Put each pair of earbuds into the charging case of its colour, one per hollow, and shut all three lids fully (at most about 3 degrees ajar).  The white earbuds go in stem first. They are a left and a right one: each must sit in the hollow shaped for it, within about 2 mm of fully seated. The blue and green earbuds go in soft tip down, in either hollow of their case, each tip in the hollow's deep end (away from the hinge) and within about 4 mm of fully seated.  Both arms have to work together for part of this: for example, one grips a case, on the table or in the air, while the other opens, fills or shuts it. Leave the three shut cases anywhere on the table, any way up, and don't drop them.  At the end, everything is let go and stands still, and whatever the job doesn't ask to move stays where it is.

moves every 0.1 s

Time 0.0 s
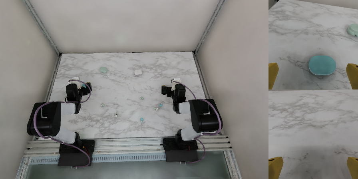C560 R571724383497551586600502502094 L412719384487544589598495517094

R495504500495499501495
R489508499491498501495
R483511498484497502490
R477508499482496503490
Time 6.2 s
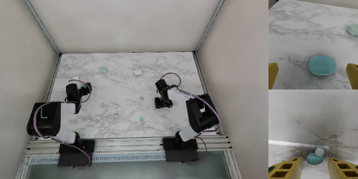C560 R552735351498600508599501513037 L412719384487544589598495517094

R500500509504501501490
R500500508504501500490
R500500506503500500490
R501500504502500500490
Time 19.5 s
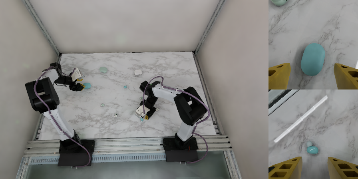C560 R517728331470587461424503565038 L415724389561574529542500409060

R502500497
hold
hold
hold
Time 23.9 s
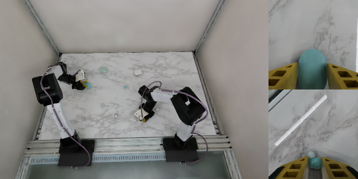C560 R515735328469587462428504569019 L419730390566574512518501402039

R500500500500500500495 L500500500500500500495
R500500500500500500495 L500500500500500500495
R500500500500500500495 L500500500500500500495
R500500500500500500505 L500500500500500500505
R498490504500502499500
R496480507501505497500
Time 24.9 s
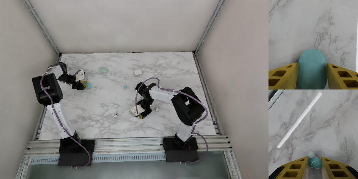C560 R511731333469589467439508579019 L419730390566574512518501402039

R482499540506528488500
R479501544508529490500
R476500548510530492500
R474498549511531494500
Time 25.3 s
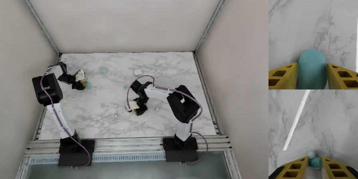C560 R506732340473593475462514591019 L419730390566574512518501402039

R472497550512532496500
R472496550512532497500
R471495550512532499500
R469493551513532500500
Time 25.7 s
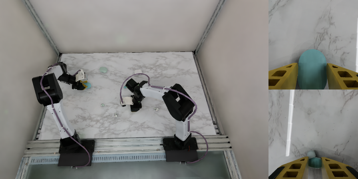C560 R500734348474595486489511599019 L419730390566574512517501402039

R469491551513532502500
R468490550513532503500
R467489551513533505500
R467488550513533505500
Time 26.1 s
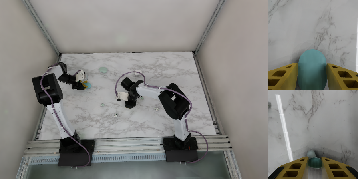C560 R494734354473596496512507599019 L419730390566574512517501402039

R467487549513533507500
R467487549513533508500
R467487548513533509500
R466486548513532510500
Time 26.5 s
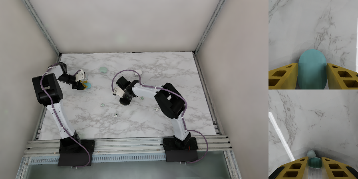C560 R487734361471595508539504592019 L419730390566574512517501402039

R473486541512525509500
R475487539512523509500
R477487538511521509500
R476487538512521509500
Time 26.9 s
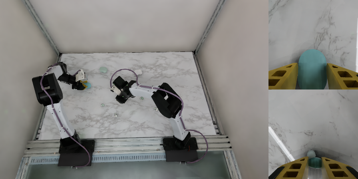C560 R481734366469594517558505581019 L419730390566574512517501402039

R479487535511517508500
R483490530511514507500
R485493528511511506500
R486495528511510506500
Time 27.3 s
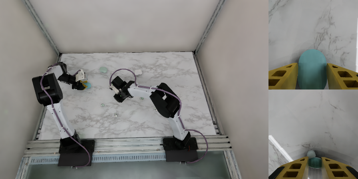C560 R478735368468592521565505576019 L419730390566574512517501402039

R487498527510510505500
R488500525509509505500
R490501524509509504500
R492501522508507502500
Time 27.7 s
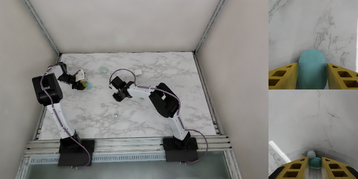C560 R476735370465590525568507573019 L419730390566574512517501402039

R494501520508506501500
R496501519507505500500
R496501518507505500500
R496501518507505500500
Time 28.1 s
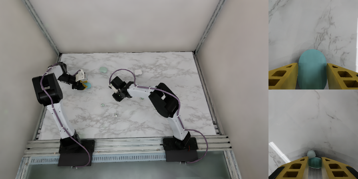C560 R476735370464590526569507572019 L419730390566574512517501402039

R497501518507505500500
R498501515506504500500
R501501511504503499500
R503501507503503499500
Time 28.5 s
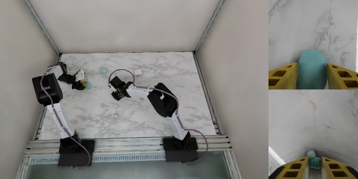C560 R474735374464588531571504571019 L419730390566574512517501402039

R503501504
R504501501
R503502499
R503502498
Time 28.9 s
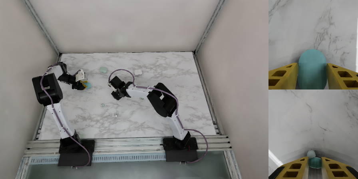C560 R474735375465588533572503569019 L419730390566574512517501402039

R503502498
R503502498
R502501498
R502502497
R502502497
R502502498
R502501498
R502502497499499499540
R501502497499499499540
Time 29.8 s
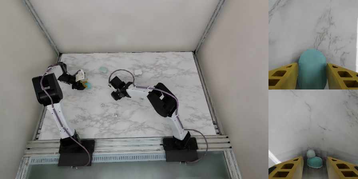C560 R475735375465588533572502569035 L419730390566574512517501402039

R500500498499499500540
R499501496498498500523
R498501495498498501514
R497501494498498501500
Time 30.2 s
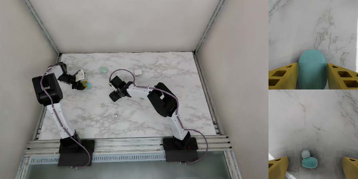C560 R476735376467588535573501568079 L419730390566574512517501402039

R497501494498498501500
R497501494498498501500
R497501494498498501500
R498495493498498501500 L501485502499499500500
R500488493 L501470503
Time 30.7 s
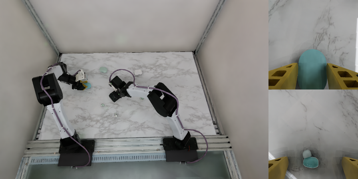C560 R475735376466588534573502568079 L419730390567574511517499402039

R503478493498497501500 L510460510496491501500
R507468493499497501500 L516453520495485503500
R512459496499495503500 L524454524493478503500
R514449501500495506500 L526452529493475503500
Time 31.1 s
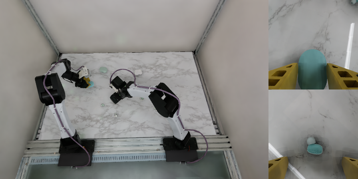C560 R478735371468591526570505571079 L427725391566575508527486405039

R513441508503494509500 L524453532495472502500
R513432516506493512500 L522455537497470502500
R513429519508492514500 L522456539498469501500
R513430517508491515500 L524454540500469500500
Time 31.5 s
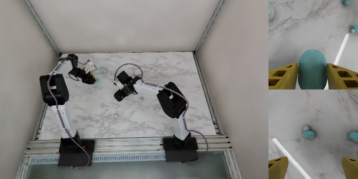C560 R485726371462590520566511574079 L437721395562578510548472417039

R512432516509490516500 L526451541502469498500
R511433516509489516500 L527448541503468496500
R507433519510488517500 L528445540504468494500
R504433521511488517500 L529443540505469492500
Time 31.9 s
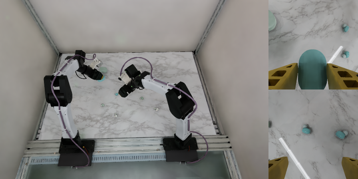C560 R491717374451586515559519579079 L448716399560578517566463435039

R500431526513488517500 L531441538505469491500
R496426532515488518500 L532440536505470489500
R492429530516491516500 L520445533508477491500
R492432532517491516500 L520442532508477490500
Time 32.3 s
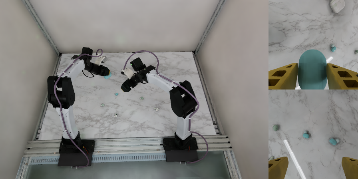C560 R492709379442580512550524583079 L458711402560577523576453455039

R493439533515491515500 L523439531508476488500
R493439540516491516500 L529433531508474486500
R494448537515493513500 L524435528511481488500
R494457535513493512500 L525433527511480487500
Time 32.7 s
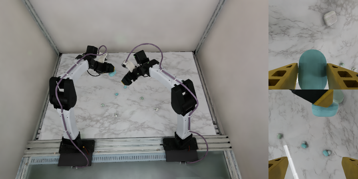C560 R491700387433573513543523587079 L466707404561574528579446472039

R494460535513492511500 L525433526509479485500
R494457540514492512500 L527430526508477483500
R497458533514494511500 L521434524511483486500
R499461525513496509500 L514437524514487488500
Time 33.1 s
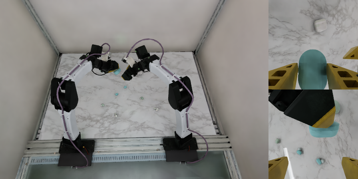C560 R490698394428568511536524590079 L474702404563571532577437490039

R498462523513495509500 L504443525516490491500
R497461529514495510500 L500446524517492493500
R498461533514495510500 L498447523517493495500
R500463530513496509500 L498448522518495495500
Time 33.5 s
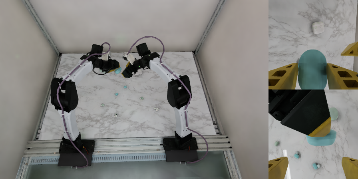C560 R489696399424564510532523592079 L475701405563570534576435494039

R498466525513496508500 L498448522518495495500
R496468520512497507500 L498448521518496495500
R494469519512497507500 L499452520517496496500
R494470520512498507500 L501461517515498497500
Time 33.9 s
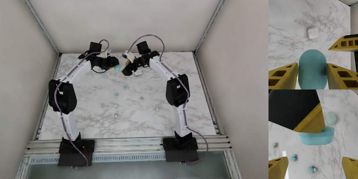C560 R488695402422562510529522593079 L475694406563567540575434491039

R494470520513498507500 L501476515510498498500
R494470521513498507500 L501490510506499499500
R495467521513498507500 L500500505
R495465520514499507500 L500504502
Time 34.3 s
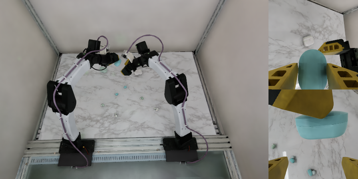C560 R487697403421561508528523593079 L475687410564561547574434486039

R497465517513499506500 L500505501
R498466516513499506500 L500505500
R498466516513499506500 L500506499
R498466516513499506500 L500506499
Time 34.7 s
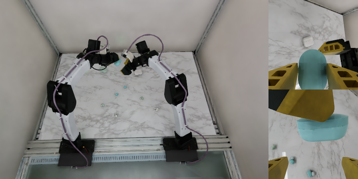C560 R486695404420560509527521594079 L475687410564561547574434485039

R499469515512500505500 L499506499
R500477512509500504500 L499506499
R501487506505500502500 L500506499
R500491502503500501500 L500506499
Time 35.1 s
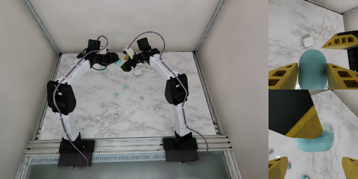C560 R486690408418556513526515595079 L475687410564561547574434485039

R499495500 L500505499
R500496499 L500505499
R500497499 L500505499
R500497499 L500505499
R500497499 L500505499
R500497499 L500505499
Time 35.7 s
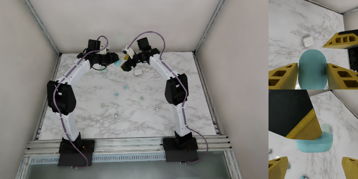C560 R486689408418555514526514596079 L475687410564561547574434486039

R500497499 L500504499
R500497499 L500503500
R500497499 L500503500
R500497499 L500503500
R501498499 L500502500
R501497500 L500503500
R501498500 L500503500
R500498499 L500502500
R500498499 L500502500
R500498499
